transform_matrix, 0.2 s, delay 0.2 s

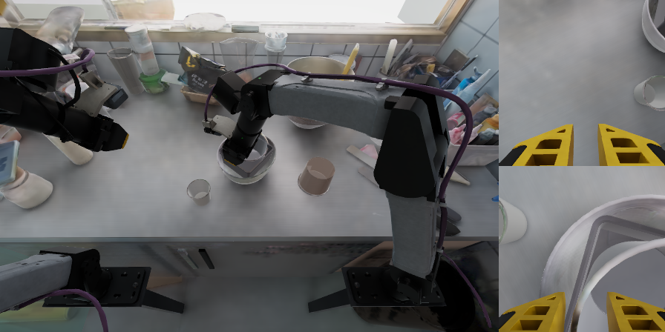R 309 36 123, 15 29 -95, 91 -41 2, 25. L 258 285 239, 51 -24 -83, -43 -90 0, 12. Camera -75 1 568, 61 -1 -79, 0 -100 1
right matrix: 0.381 0.911 0.155 0.309 0.865 -0.411 0.287 0.036 0.326 0.024 -0.945 0.123; gripper: 0.025
left matrix: 0.748 -0.429 0.506 0.258 -0.356 -0.903 -0.241 0.285 0.560 0.000 -0.828 0.239; gripper: 0.012

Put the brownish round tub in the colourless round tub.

right matrix: 0.389 0.908 0.155 0.308 0.863 -0.418 0.284 0.033 0.322 0.023 -0.946 0.166; gripper: 0.030
left matrix: 0.748 -0.428 0.507 0.258 -0.354 -0.904 -0.240 0.285 0.561 0.000 -0.828 0.239; gripper: 0.011
